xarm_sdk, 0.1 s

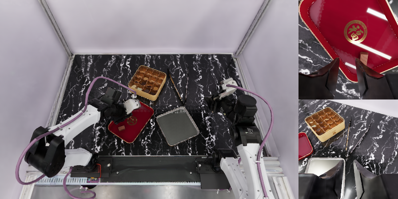R 248 -238 247, 88 41 -25, 43 -90 0, 22. L 232 167 77, 32 -41 -86, -90 -40 -14, 32. Camera -186 22 938, 52 0 -86, 1 -100 0
right.set_servo_cartesian([248.3, -237.9, 247.2, 180.0, -75.8, 25.2])
right.set_gripper_position(216)
left.set_servo_cartesian([232.2, 167.4, 76.6, -170.6, -29.6, -70.6])
left.set_gripper_position(313)

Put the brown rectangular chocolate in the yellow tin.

right.set_servo_cartesian([248.3, -237.7, 247.2, 180.0, -75.8, 25.3])
right.set_gripper_position(212)
left.set_servo_cartesian([211.8, 169.6, 64.7, -172.2, -29.1, -73.4])
left.set_gripper_position(306)
